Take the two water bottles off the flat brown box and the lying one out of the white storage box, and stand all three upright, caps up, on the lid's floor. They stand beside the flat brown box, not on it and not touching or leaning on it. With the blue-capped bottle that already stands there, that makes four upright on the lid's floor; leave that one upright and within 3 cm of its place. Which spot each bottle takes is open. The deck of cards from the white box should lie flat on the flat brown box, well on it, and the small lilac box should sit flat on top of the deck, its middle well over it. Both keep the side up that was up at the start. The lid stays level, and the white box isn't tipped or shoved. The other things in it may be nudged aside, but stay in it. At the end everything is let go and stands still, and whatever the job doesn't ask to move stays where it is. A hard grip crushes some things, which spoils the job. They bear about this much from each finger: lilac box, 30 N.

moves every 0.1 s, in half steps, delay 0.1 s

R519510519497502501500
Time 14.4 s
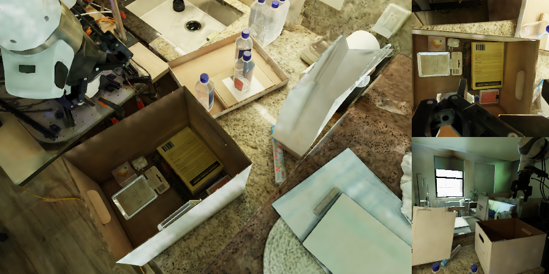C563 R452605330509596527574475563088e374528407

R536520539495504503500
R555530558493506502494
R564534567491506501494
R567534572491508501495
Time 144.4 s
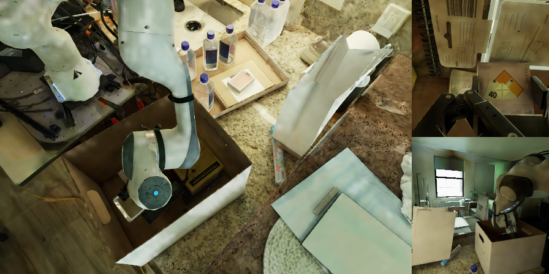C563 R440708317463585536431501428061e454572383

R500500500500500500495
hold
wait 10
R500500500500500500506
R500500500500500500506
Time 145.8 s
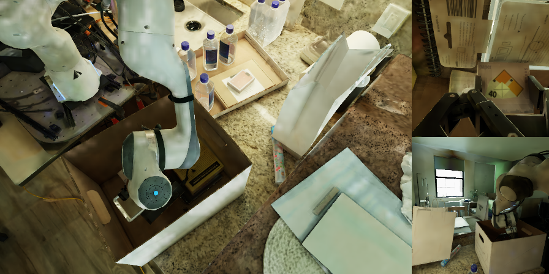C563 R440708317463585536431501428057e454572383

hold
hold
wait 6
R500500500500500500493
R500500500500500500493
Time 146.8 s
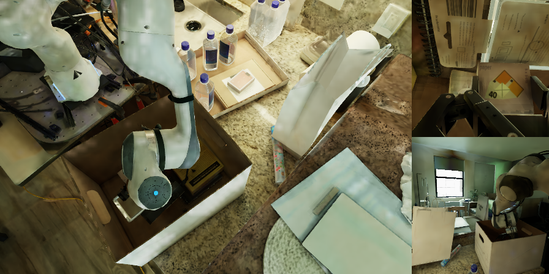C563 R440708317463585536431501428062e454572383

R500500500500500500495
hold
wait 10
R500478500
R500454500
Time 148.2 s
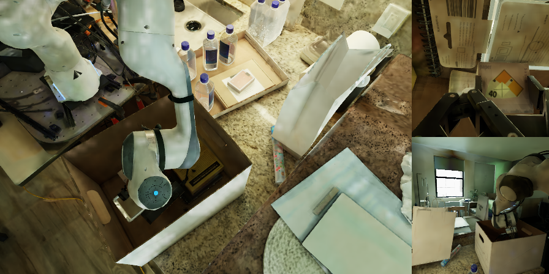C563 R440708317463585536431501427056e454571383

R511420504504494493500
R522390511506488487500
R539372523509478478500
R551366536512472470500
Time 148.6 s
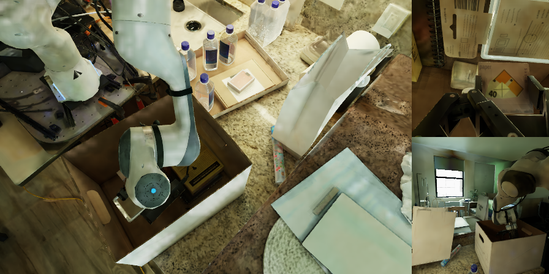C563 R443698316466587535435505424056e450565386

R557368544516466465500
R558370548517464461500
R556372548517462461500
R554374547517462461500
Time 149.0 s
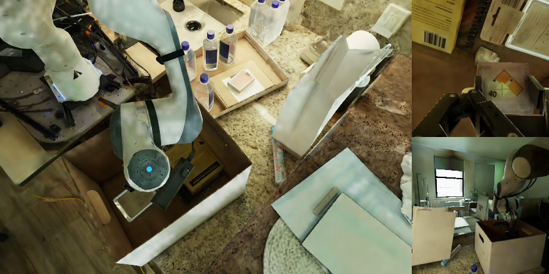C563 R453681320476591535452520415056e439551390

R554374547517462461500
R552376547518462459500
R552376547518462459500
R550376546517462461500
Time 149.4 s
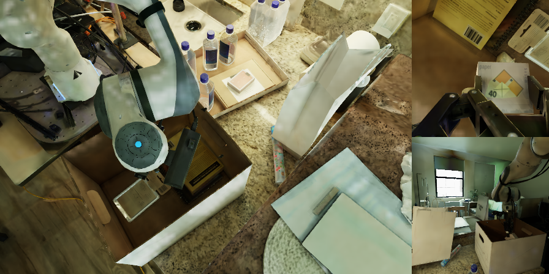C563 R462666324487592537472532410056e427540391

R551378549517462461500
R556380548516460463500
R560388554518460466500
R565394559517458468500
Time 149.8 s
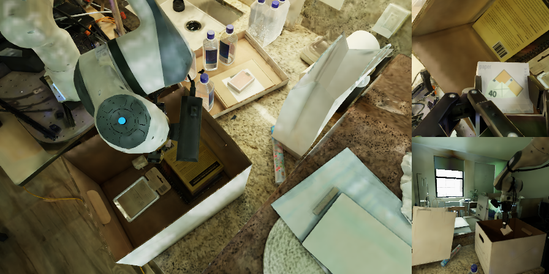C563 R472650330499590543497543410056e412533389

R563414563516460471500
R564430567514464475500
R560446566513470479500
R560460568512472483500
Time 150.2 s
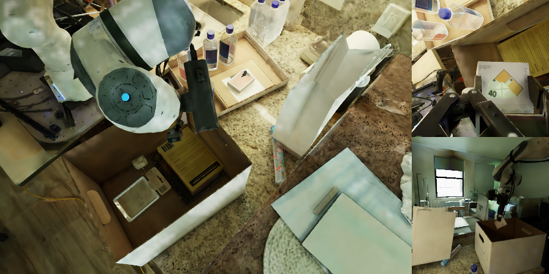C563 R482638339505587550522547415056e406531388

R558466572513472485500
R560470574513472487500
R546478557509478490500
R545488555508480494500
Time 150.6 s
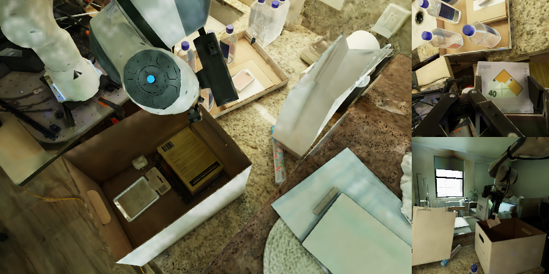C563 R491632351507582556540549423056e406531390

R548496560510478495500
R553500568510476495500
R545506555507480498500
R547514555505480497500
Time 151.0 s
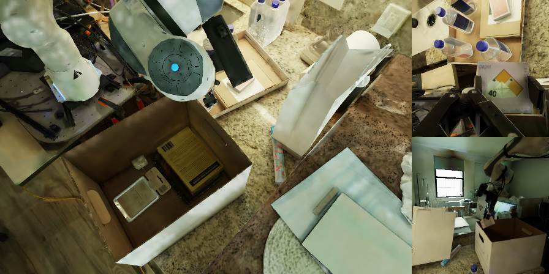C563 R497631360507579560549550429056e408532391

R550518561506478496500
R553520568506474494500
R543520556505478497500
R543528556503478497500
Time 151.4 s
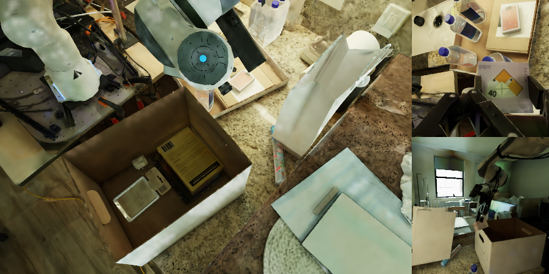C563 R504633370505577564559549436056e413533393

R546534559504476495500
R550538567503474491500
R541534554502478494500e548522514
R542544552501478492500e548522514
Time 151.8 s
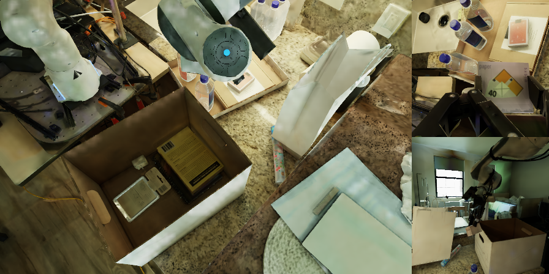C563 R510636380502575566569546445056e418535396

R544552550498478487500
R548560554499476483500
R539552540497480489500
R537560542497480489500
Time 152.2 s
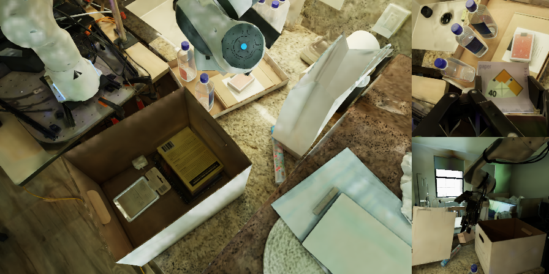C563 R515641389501574567579541454056e422537398

R540566545497478484500
R542574552496476482500
R536564539496482488500
R533570540494482485500
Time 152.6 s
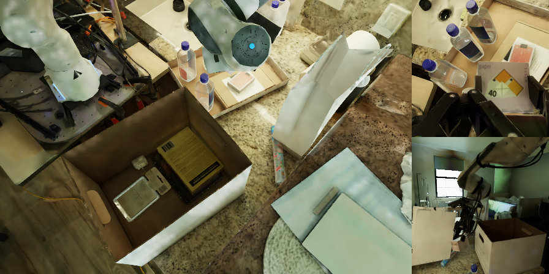C563 R520650398500575567588532464056e427540400

R534574543495480484500
R536582550494476481500
R527568538494482485500
R527572540494482485500
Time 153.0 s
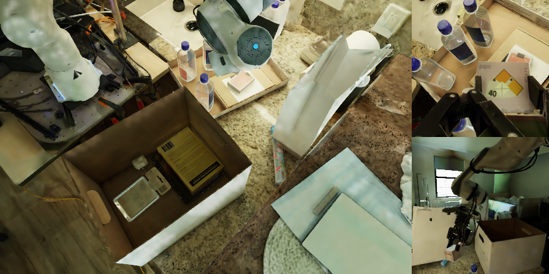C563 R523657404501575566593523472056e431542403

R530576544493480483500
R532582550494478481500
R525570540494482485500
R527574540494482485500
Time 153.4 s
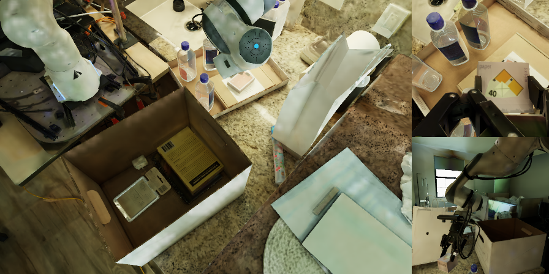C563 R526665411502576565597513481056e435545405

R531576542495480484500
R537584548494478481500
R529572539494482485500
R527574532493484489500
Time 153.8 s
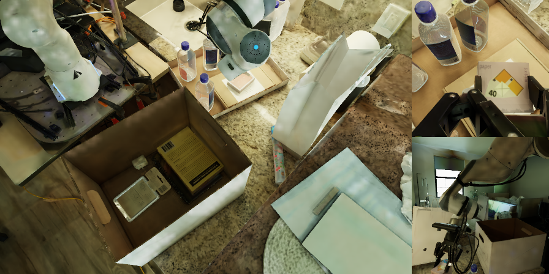C563 R529674417503577564600504491056e439549408

R523572525494488492500
R523570520496490492500
R520566517496490492500
R516558514496492494500
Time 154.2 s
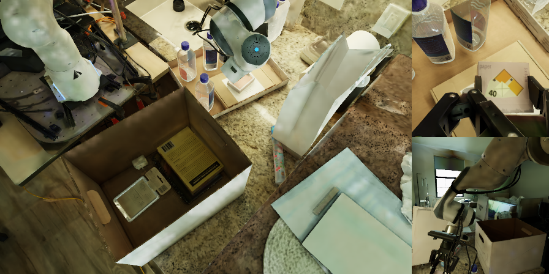C563 R531682422503577563600497498056e443553411

R516552509497494497500
R515546507e525528502
R513542504e523528499
R511540504
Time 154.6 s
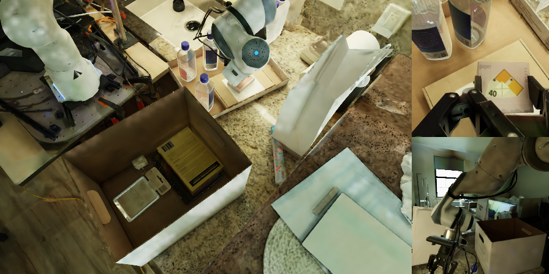C563 R532686423503578563600495500056e445556411

R510540501
R510540501
R510538501498498499500
R510532501
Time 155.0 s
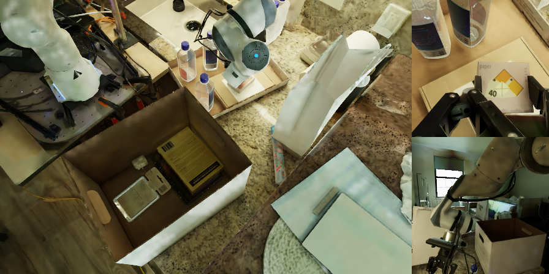C563 R532689423503578563600495501056e447557411

R508528501
R508524501
R508522501
R506520500
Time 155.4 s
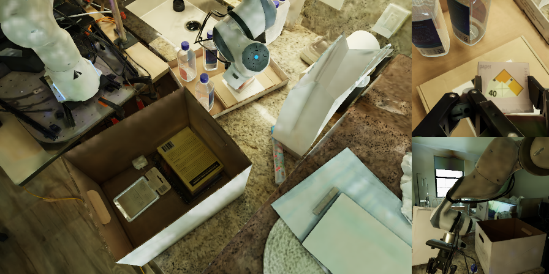C563 R533690423503578562600495501056e447558411

R504516501
R504508501
hold
hold
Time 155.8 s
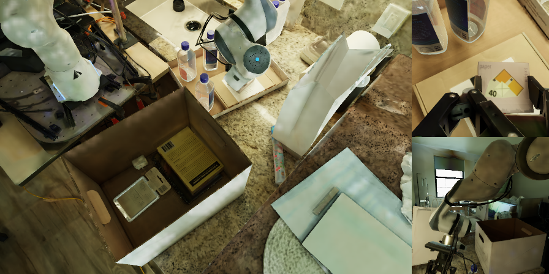C563 R533693423503578562600495502056e449560411

R500496500
R498496499
R496496499
R496496501
R496496501
R496496501
R496496501
R496496501
R496496501
R496496501
R496496501
R496496501
R496496501
R496498501
hold
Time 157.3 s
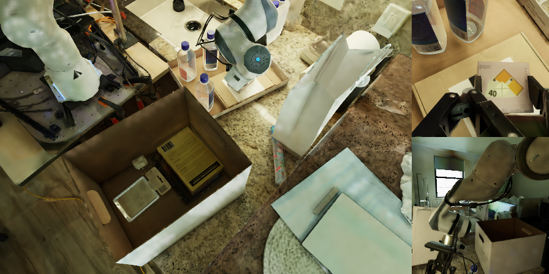C563 R534693423503578562600495502056e449560411

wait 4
R502508501
R502516501
R502522501
R502522501
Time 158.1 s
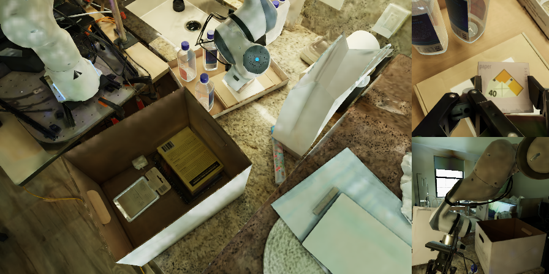C563 R533693423503578562600495501056e449560411

R504528499
R507532498
R508536496
R509536497
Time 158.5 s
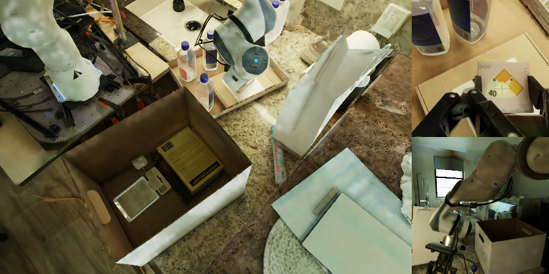C563 R532694424502578563600496501056e449560411

R512532496
R514526496
R514520496
R516518495
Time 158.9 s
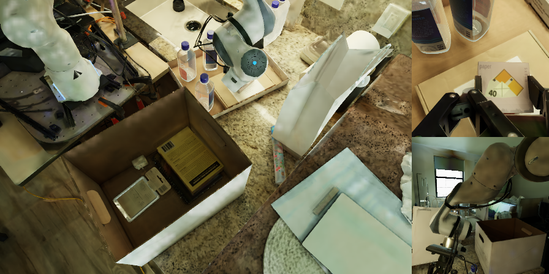C563 R531696424502578562600496501056e450562412

R516518495
R514516496
R511514497
R509508499
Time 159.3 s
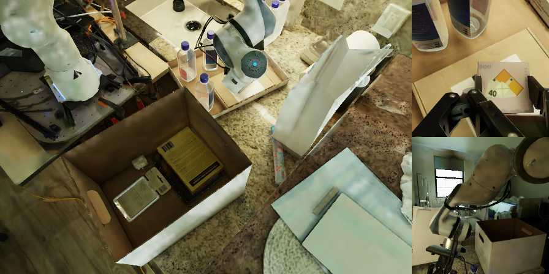C563 R533698423503578562600495501056e450562411

R504504499
hold
hold
hold
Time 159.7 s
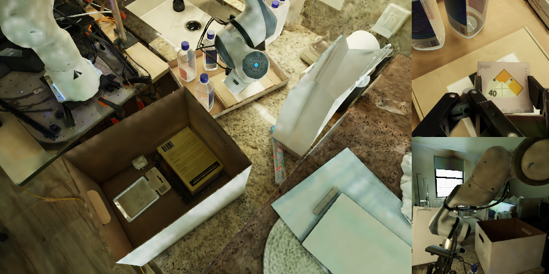C563 R534698423503578562600495502056e451563411

R498502499499500502524
R498502499499500502524
R498502499499500502521
R500498500500502500512
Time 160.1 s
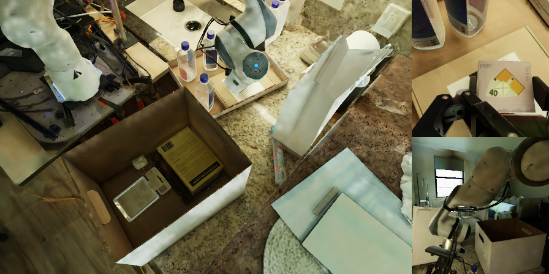C563 R534699423503578562600495502072e451564411

R500494500
R502492501
R500492500
R500492500
R497492501
R497492501
R497492501
R496494501
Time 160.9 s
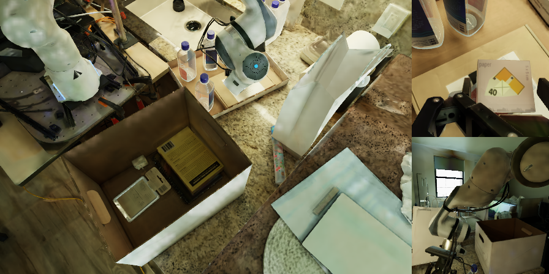C563 R534699423503578562600495501080e451564411

R494474492
R494454481
R490420465
R484392453
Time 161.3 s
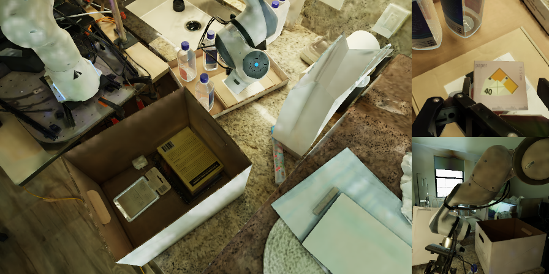C563 R535695422505578562600493500080e450562411

R477374448500498506500
R473366449502496507500
R471388459502496507500
R470412469502496507500
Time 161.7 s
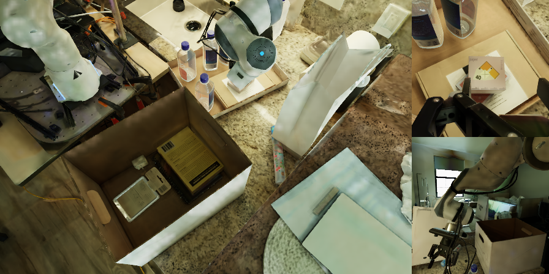C563 R537678414507579561600491500080e444554408

R469452486501496509500
R472480497501496509500
R474498502501496511500
R477504501501496511500
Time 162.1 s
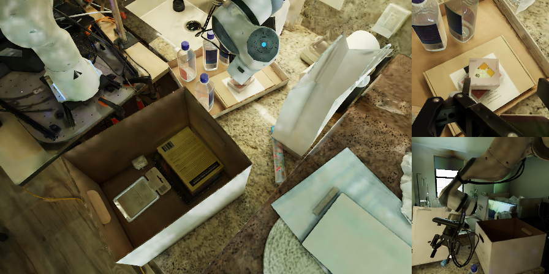C563 R536669411507578562600491500080e439549406

R479504501501496511500
R481502500499496508500
R485502499500498506500
R492500497
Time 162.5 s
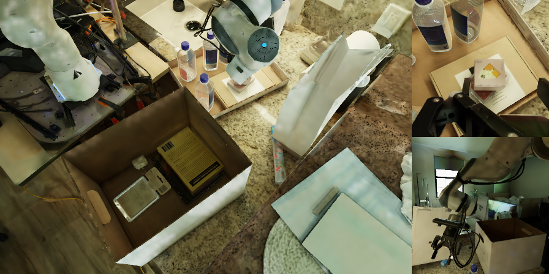C563 R534669411505578562600494501080e439549406

R496500499
hold
hold
hold
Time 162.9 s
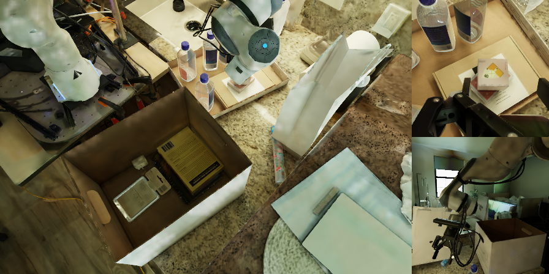C563 R533669411503578562600495501080e439549406

hold
hold
hold
hold
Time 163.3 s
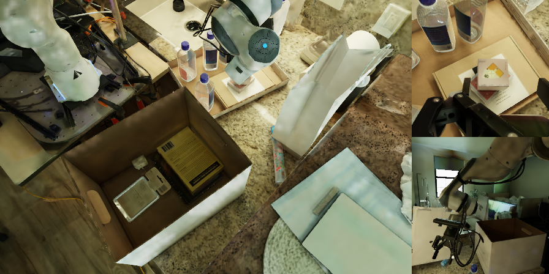C563 R533669411503578562600495501080e439549406

hold
hold
hold
hold
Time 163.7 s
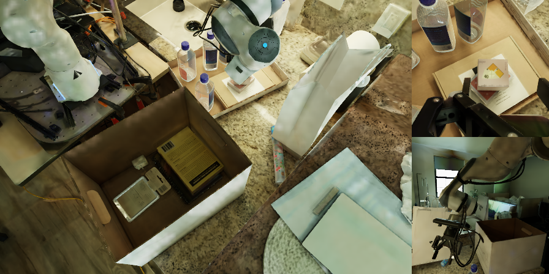C563 R533669411503578562600495501080e439549406

hold
hold
hold
hold
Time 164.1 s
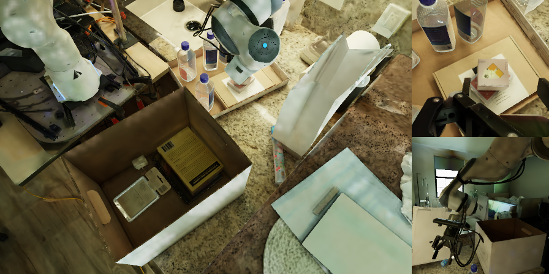C563 R533669411503578562600495501080e439549406

done
